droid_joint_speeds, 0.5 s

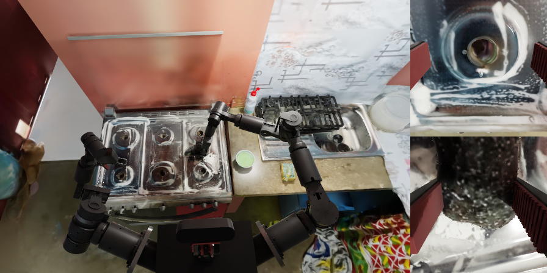R joints 3 74 8 -57 96 76 -12, 478 -12 120, 4 15 -99, 97 -23 1, 57. L joints 51 71 -95 -113 -48 142 -49, 375 469 155, 1 1 -100, 0 -100 -1, 86. Camera -97 3 1366, 47 -2 -88, -5 -100 0

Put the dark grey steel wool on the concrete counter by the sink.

[0.18, -0.69, -0.24, -0.37, 0.15, 0.02, 0.06, 0.61, 0.00, 0.00, 0.00, 0.00, 0.00, 0.00, 0.00, 0.00]
